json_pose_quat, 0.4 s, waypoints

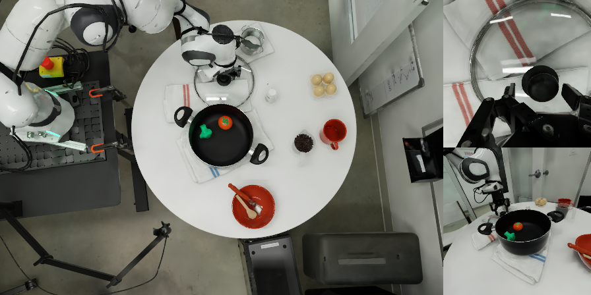R 616 116 55, 0 -2 -100, 98 -19 0, 70. Camera 536 -423 1444, 3 19 -98, 99 -13 0
{"arm": {"position": [0.616, 0.116, 0.055], "rotation": [0.005, 0.772, 0.635, -0.008], "gripper": 0.070}}

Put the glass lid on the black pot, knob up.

{"arm": {"position": [0.620, 0.118, 0.048], "rotation": [0.002, 0.774, 0.633, -0.002]}}
